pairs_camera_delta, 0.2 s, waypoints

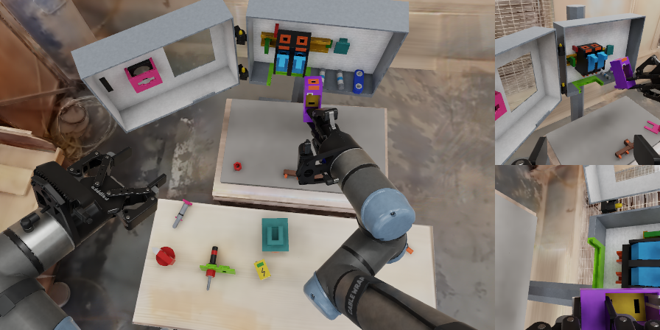R 144 -106 773, -26 -62 74, -6 -76 -65, 23. L -173 -1 599, 57 -53 62, 79 57 -24, 80. Camera 1769, -3 -35 -94

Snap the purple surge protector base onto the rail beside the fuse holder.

R: position x=+0 y=-29 z=-8 rotation rx=+5.2 ry=-0.3 rz=+3.6 grip=-23 | L: position x=+0 y=+0 z=+0 grip=+1
